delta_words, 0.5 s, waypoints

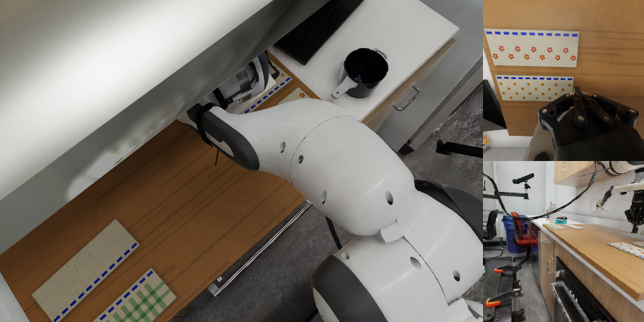R -52 808 451, 0 100 -2, -73 -1 -69, 0. Camera 907, 0 93 38, 100 0 0

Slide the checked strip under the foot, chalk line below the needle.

R left 37 up 3 near 109 tipaway 1 ccw 38 close 1
